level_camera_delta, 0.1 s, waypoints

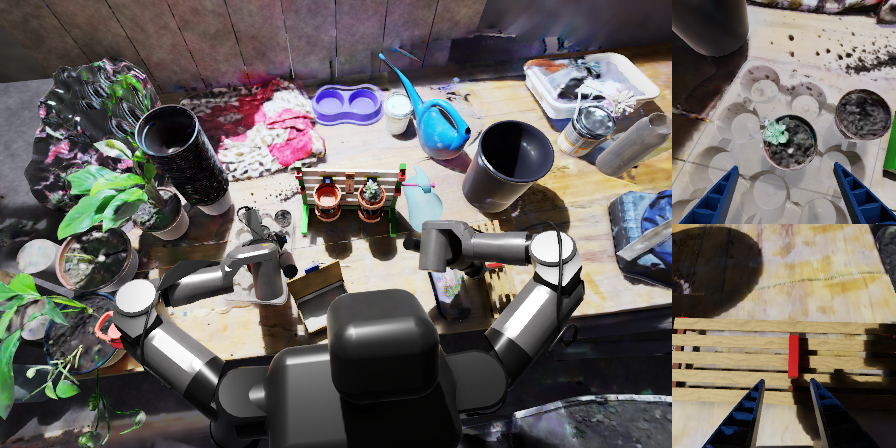R 414 1060 331, 70 71 9, 13 -1 -99, 38. L -238 1045 400, -25 76 59, 92 1 38, 73. Camera 1137, -2 92 39, 100 2 0

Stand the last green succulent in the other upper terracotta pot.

R516503495502508500498 L500500500500500500499
